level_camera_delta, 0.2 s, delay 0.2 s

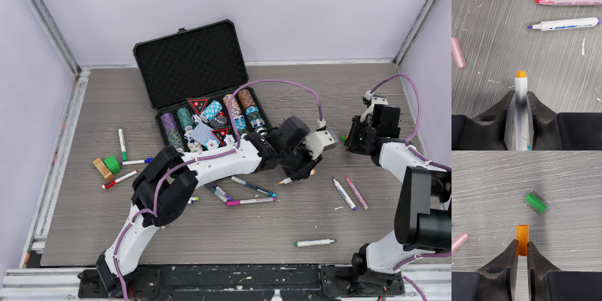R 334 885 537, -6 72 70, 98 17 -9, 11. L 196 879 439, 71 69 16, 32 -11 -94, 12. Camera 951, -3 86 50, 100 3 0

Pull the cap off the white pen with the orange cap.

R542511540502489482489 L535515485511524505488
